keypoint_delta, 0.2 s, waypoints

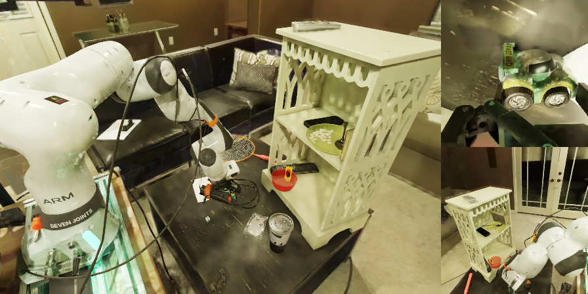R 10 846 811, 23 90 37, -89 4 46, 76. Camera 895, -2 58 81, 100 4 0

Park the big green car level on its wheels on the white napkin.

R496467497463502520533498482
